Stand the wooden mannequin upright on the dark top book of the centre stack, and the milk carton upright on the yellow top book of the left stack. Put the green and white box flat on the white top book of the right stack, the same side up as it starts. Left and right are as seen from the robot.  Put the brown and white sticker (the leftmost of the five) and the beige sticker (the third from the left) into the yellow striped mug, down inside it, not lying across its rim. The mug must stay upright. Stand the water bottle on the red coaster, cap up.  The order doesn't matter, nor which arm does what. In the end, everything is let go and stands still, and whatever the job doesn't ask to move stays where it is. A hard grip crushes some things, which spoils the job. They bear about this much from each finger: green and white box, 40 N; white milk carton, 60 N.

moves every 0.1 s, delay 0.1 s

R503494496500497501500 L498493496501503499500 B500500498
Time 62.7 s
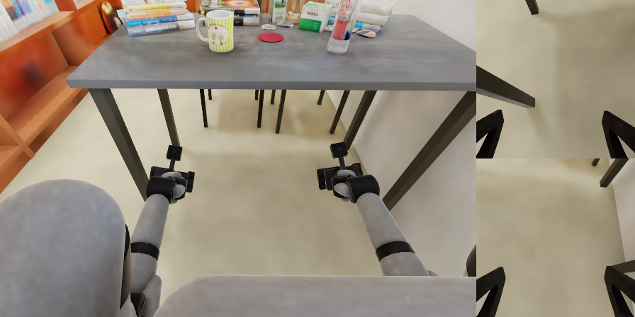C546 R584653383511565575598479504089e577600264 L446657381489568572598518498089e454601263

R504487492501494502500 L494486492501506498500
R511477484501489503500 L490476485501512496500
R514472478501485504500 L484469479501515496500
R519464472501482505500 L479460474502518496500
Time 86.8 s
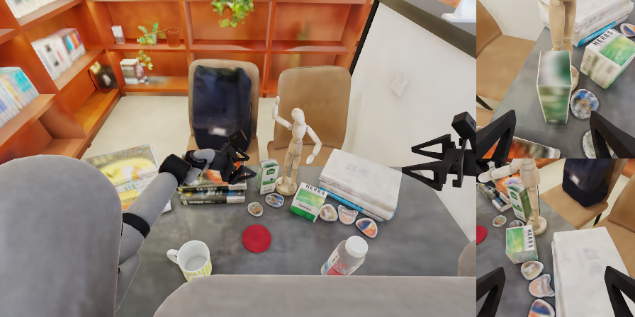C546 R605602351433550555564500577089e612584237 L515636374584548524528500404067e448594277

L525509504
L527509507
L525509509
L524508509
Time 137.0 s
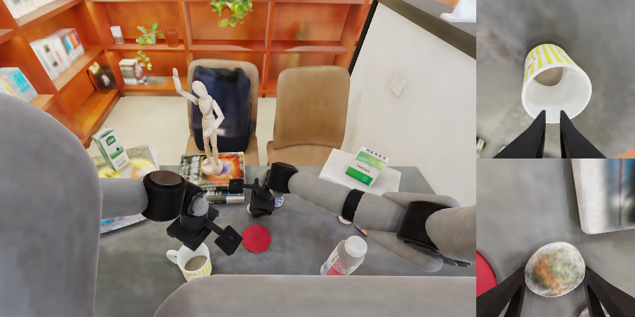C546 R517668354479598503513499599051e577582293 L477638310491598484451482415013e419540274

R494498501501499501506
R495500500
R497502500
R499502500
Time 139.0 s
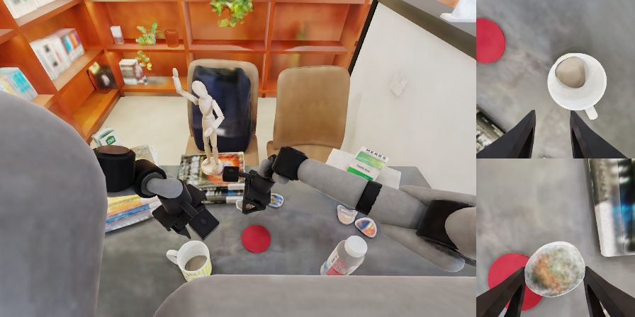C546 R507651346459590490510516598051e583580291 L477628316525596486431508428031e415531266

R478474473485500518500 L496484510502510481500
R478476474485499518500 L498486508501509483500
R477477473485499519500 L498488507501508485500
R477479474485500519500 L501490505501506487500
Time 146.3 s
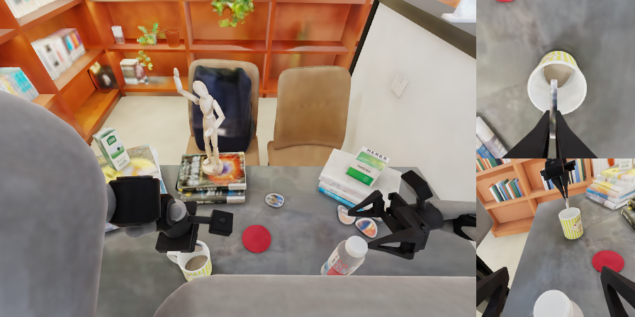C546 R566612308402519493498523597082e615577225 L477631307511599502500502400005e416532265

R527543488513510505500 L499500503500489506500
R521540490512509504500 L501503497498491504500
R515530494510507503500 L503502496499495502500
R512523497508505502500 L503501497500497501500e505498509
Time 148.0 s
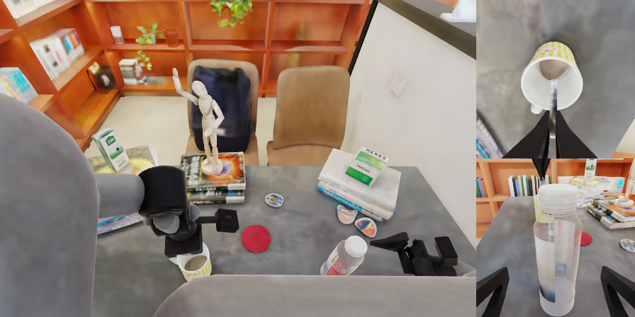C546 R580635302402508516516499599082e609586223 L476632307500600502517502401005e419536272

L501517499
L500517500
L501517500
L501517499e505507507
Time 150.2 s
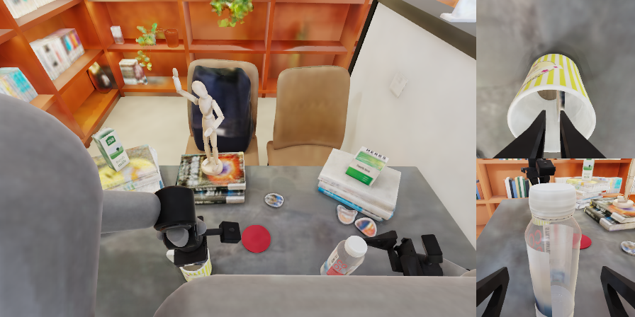C546 R572637304402507517517500599082e610585224 L477643308501600502517502402012e421544276

R474498505 L498476499
R481498504 L499483498
R487499502 L499489498
R494500501500500500494e504496504 L499494497
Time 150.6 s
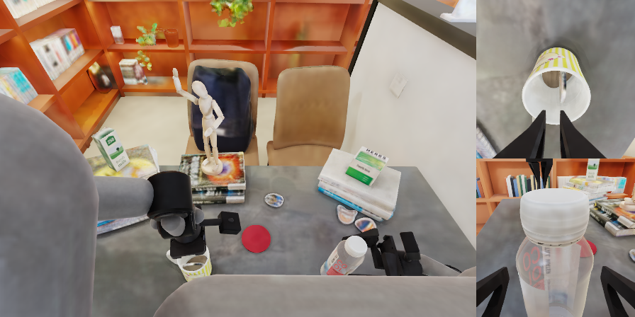C546 R565637305402508516516499599082e610585225 L477636308501600503518502402012e420539275

R496498501500499500494e504495504 L499497497e502492502
R499498501500499499489 L499499497e502494502
R500498501500500499489 L498499501
R500497501500500500489
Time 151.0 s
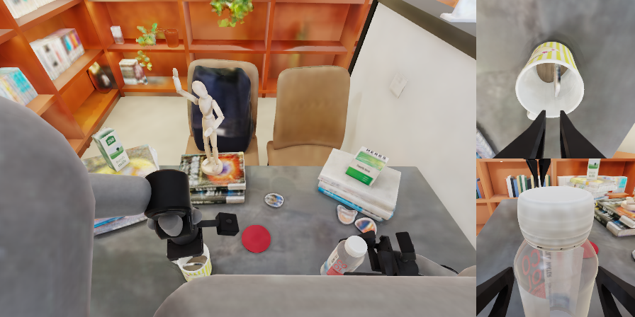C546 R563638305402508516516500599070e611584226 L476636307499600500518500402012e420537275

R500497501500500500489
R500499500500500500489
R500499500500500500489
R500499500500500500489
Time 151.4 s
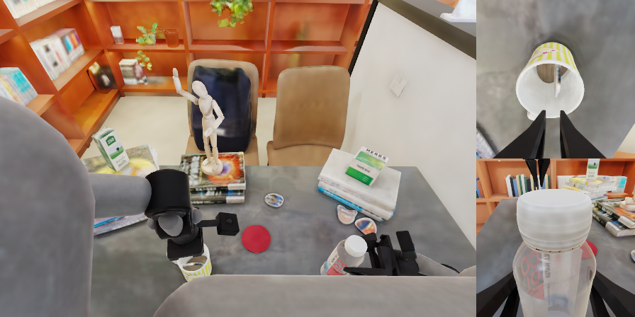C546 R563637306402508516516499599056e611584226 L476635307500600500518500402012e420537275

R500499500500500500489
R500499500500500500494
R500499500500500500494
R500499500500500500494
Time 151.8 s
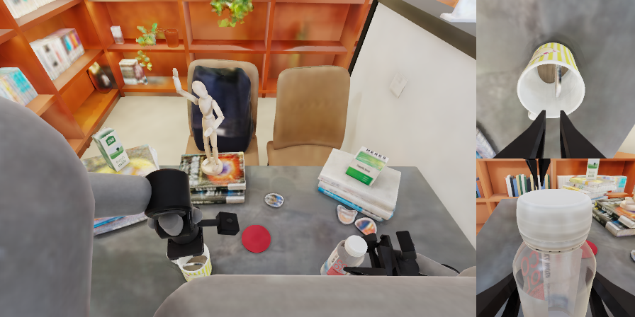C546 R564637306402508516516500599055e611584226 L476635307500600501518501402012e420536275

R499499500500500500505
hold
hold
hold
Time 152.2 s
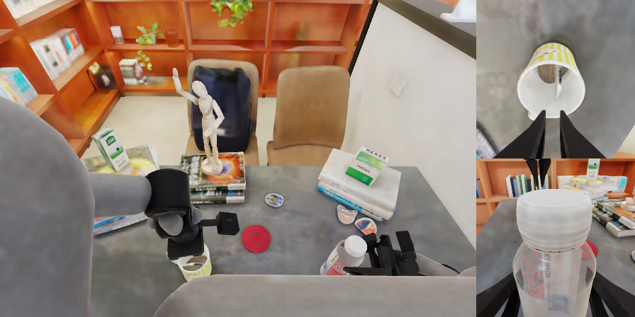C546 R563637305402508516516500599055e612583226 L476635307500600501518501402012e420536275

hold
R500490501
R501481501
R489478505
R478482508
R464491513
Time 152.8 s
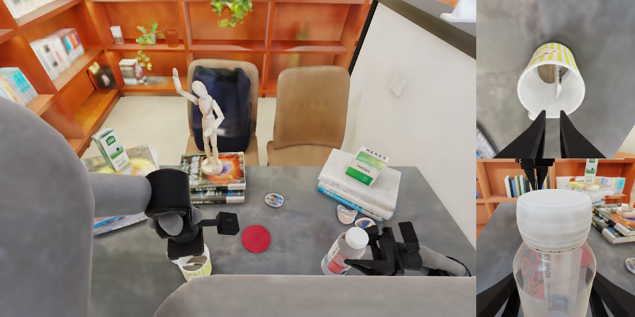C546 R559629308402508516516500599055e613581226 L476635307500600501518501402012e420536275

R458499520
R452498525
R454494529
R454495529
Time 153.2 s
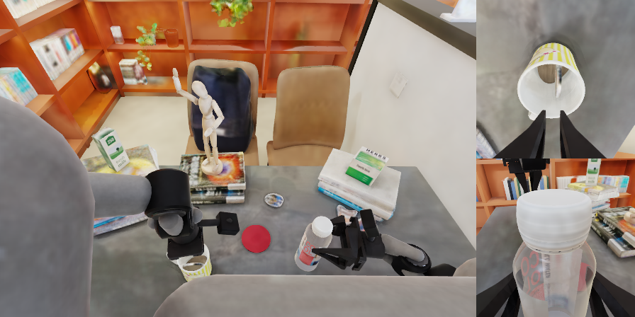C546 R543631314402510515516502599055e611585230 L476635307500600501518501402012e420536275

R453495528
R454495526
R457496525
R466499521
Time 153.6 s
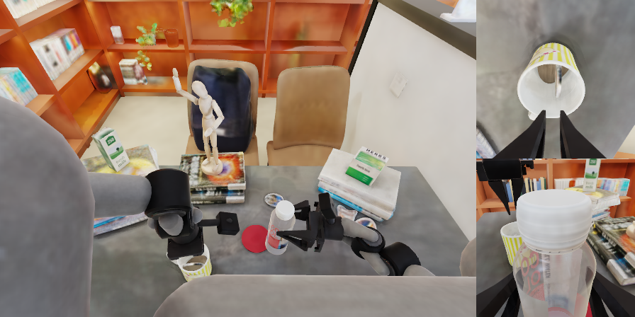C546 R525630324402509515516500599055e603594237 L476635307500600501518501402012e420536275

R472499517
R481499512
R487499507
R494500503
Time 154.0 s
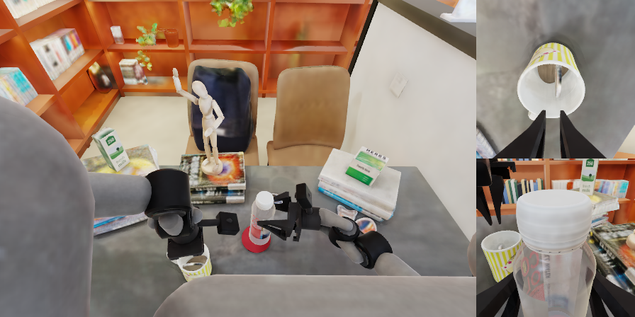C546 R515630330402508516516500599055e597599242 L476635307500600501518501402012e420536275

R496501501
R497501500
R497501499
R498500499
R498500499
R498500500
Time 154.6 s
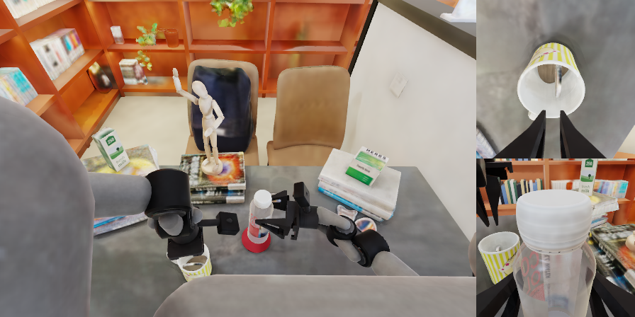C546 R514630330402508516516500599055e596599243 L476635307500600501518501402012e420536275

hold
hold
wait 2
R500505500
R500509501
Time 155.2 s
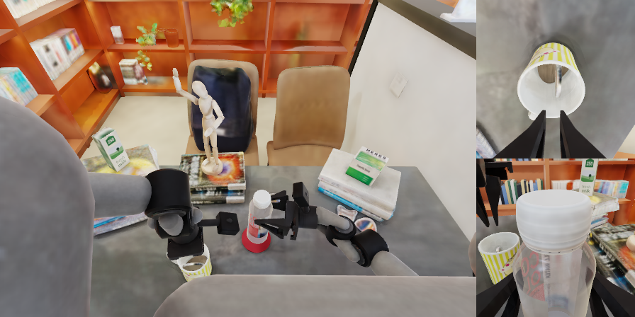C546 R514631331402509516517500599055e595600243 L476635307500600501518501402012e420536275

R500511500
R499508500
R499507500
R499506500
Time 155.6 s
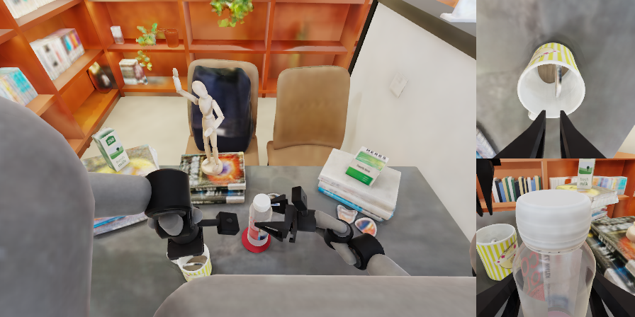C546 R514636331402509517517501598055e593601244 L476635307500600501518501402012e420536275

R499502499
hold
R500501498500499500528
R500501498500499500528
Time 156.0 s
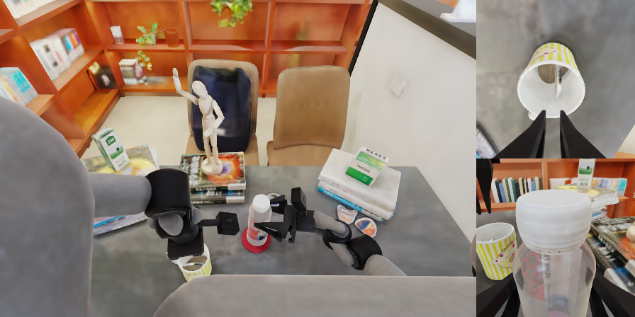C546 R514636332402508517517500599064e593601244 L476635307500600501518501402012e420536275

R500501498500499500518
hold
hold
hold
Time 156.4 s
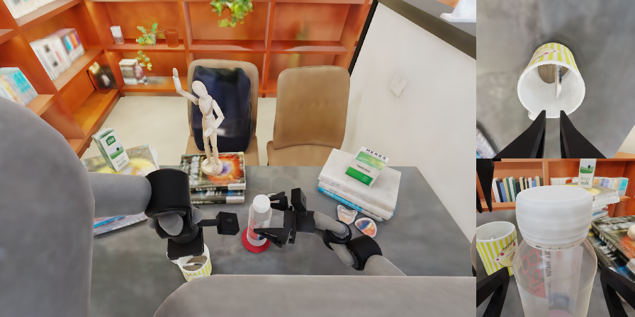C546 R514637331402508516516500599081e593601244 L476635307500600501518501402012e420536275

hold
R506498499 L497494500500500500540
R513496498 L493488500500500500540
R526494496 L488480500500500500533
R535491496 L485475499500501500514
